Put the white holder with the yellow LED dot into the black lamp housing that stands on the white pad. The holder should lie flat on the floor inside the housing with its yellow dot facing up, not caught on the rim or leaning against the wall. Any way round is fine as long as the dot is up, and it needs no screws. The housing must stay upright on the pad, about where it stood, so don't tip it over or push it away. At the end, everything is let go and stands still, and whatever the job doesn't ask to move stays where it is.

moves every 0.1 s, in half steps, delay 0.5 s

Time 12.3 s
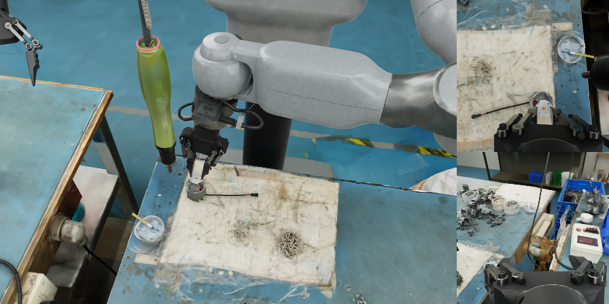C553 R405623376518556419403500478090e435592517 L483679368481598490404484525023e580596338

L500510500
L498512500
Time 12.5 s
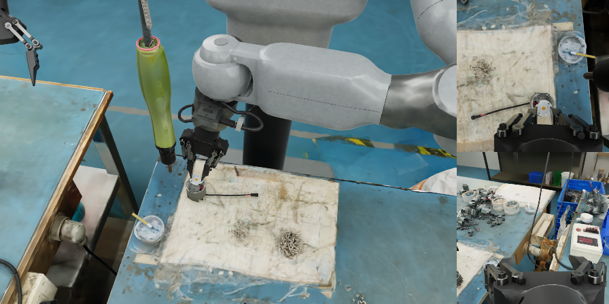C553 R405623376518556419403500478090e435592517 L483679368481598490404484525023e580597338

L498514498e499518504
L500510500e499516504
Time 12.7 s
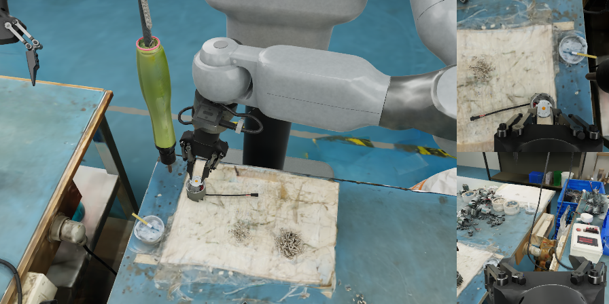C553 R405623376518556419403500478090e435592517 L483681367481598490404484525023e580597338

L502508500
L499508496
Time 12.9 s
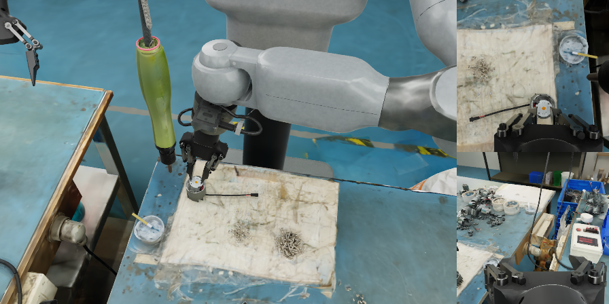C553 R405623376518556419403500478090e435592517 L483682367481598490404484525023e580598338

L499510496
L500510498
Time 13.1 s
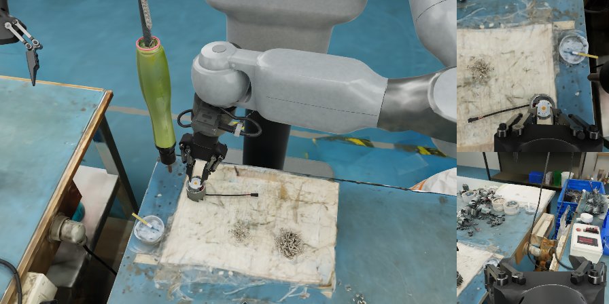C553 R405623376518556419403500478090e435592517 L482683367481598490404484525023e580599338

L500510500
L500508500
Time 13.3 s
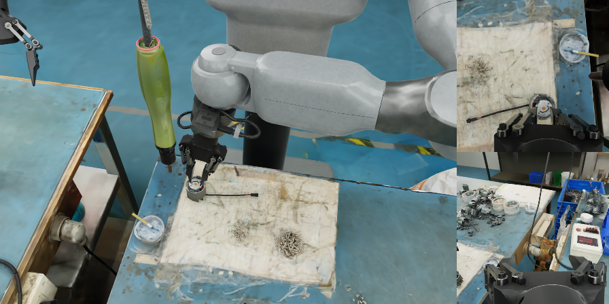C553 R405623376518556419403500478090e435592517 L483683368481598490404484525023e580600339

L500506502
L502504502
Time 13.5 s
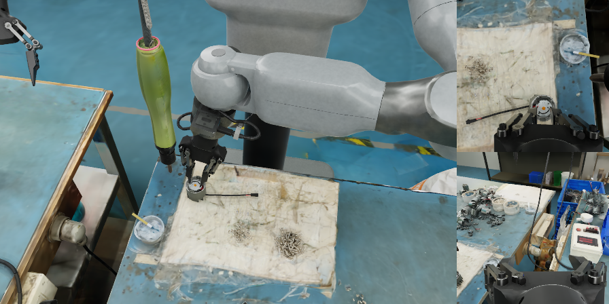C553 R405623376518556419403500478090e435592517 L482684367481598490404484525023e580600339

L500500500
hold
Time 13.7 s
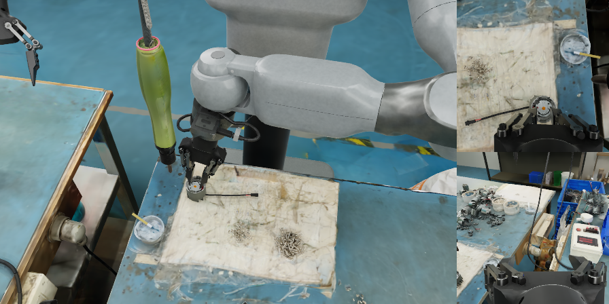C553 R405623376518556419403500478090e435592517 L482685367481598490404484525023e580600339

hold
hold
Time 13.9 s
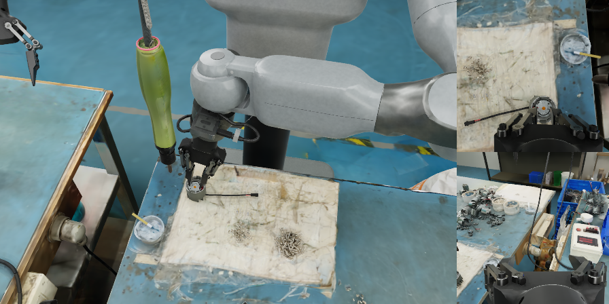C553 R405623376518556419403500478090e435592517 L482685367481598490404484525023e579601339

hold
L502500500500500500514
hold
hold
L500502502500500500496
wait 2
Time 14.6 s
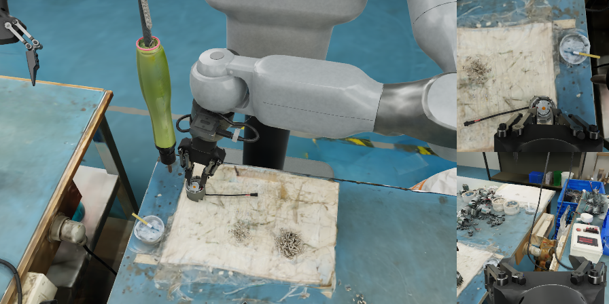C553 R405623376518556419403500478090e435592517 L482685367481598490404484525027e579601339

hold
hold
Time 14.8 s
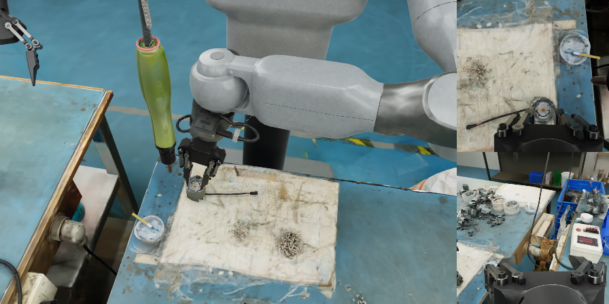C553 R405623376518556419403500478090e435592517 L482685367481598489404484525030e579600339

hold
L500490502
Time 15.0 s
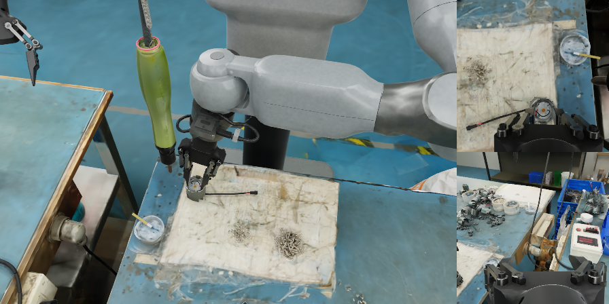C553 R405623376518556419403500478090e435592517 L482685367481598490404484525027e579600339

L502482502
L506464501
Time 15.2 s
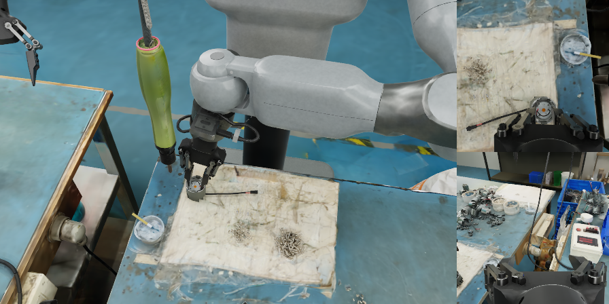C553 R405623376518556419403500478090e435592517 L482685367481598490404484525026e579601339

L508454499
L514444501500500502516
L523440506500500500516
L532444507498498500522
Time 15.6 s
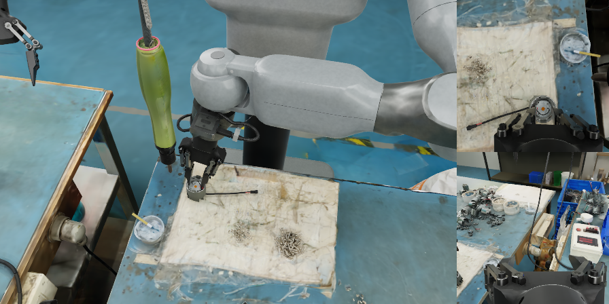C553 R405623376518556419403500478090e435592517 L482684368481598490405484525026e580600339

L534450510498498502513
L523470506500500500508
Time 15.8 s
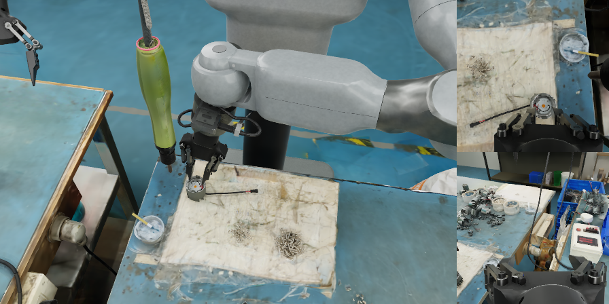C553 R405623376518556419403500478090e435592517 L483680368482598490404485525026e581598338

L506486501
L500496498
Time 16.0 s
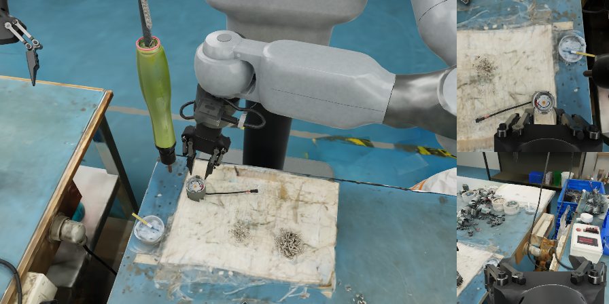C553 R405623376518556419403500478090e435592517 L486674369482598490404485525039e583596338

hold
L499498496
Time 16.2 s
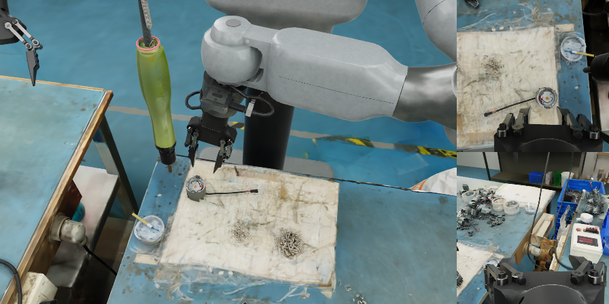C553 R405623376518556419403500478090e435592517 L489670370481598490404484525051e585594337

hold
hold
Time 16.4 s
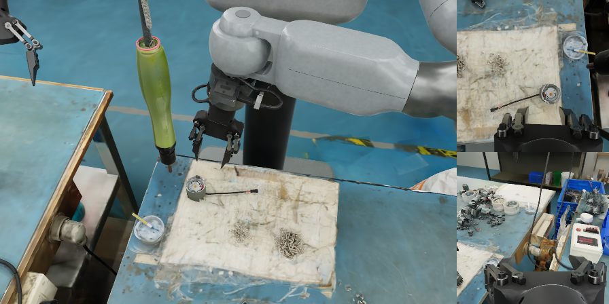C553 R405623376518556419403500478090e435592517 L490668370481598490404484525052e586593337

hold
hold
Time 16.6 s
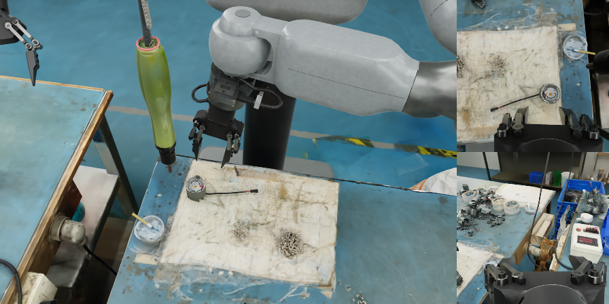C553 R405623376518556419403500478090e435592517 L490668370481598490404484525052e586593337

hold
hold
